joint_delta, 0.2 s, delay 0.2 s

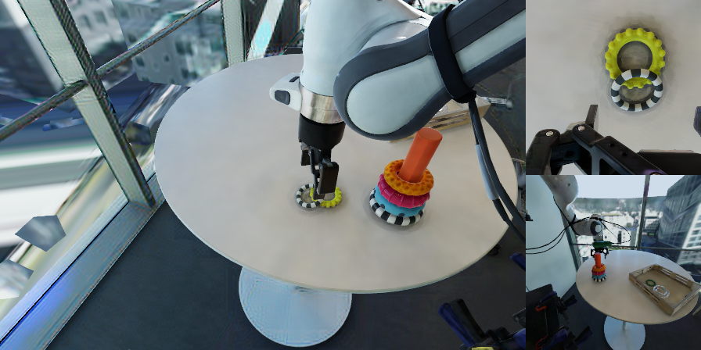R joints 6 35 17 -108 -14 141 -39, 588 239 63, -1 0 -100, -95 32 0, 88. Camera 281 510 499, 61 -32 -72, -47 -88 -1

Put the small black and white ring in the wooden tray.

R494539498500482542468500
